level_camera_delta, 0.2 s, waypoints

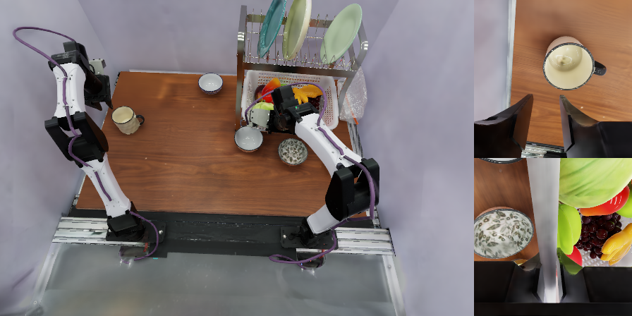R 199 747 524, -1 87 50, 8 -50 86, 12. L -485 751 608, -10 94 32, 98 4 18, 35. Camera 916, 2 89 46, 100 -2 0

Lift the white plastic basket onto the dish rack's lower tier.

R498497515504498501488 L500500500
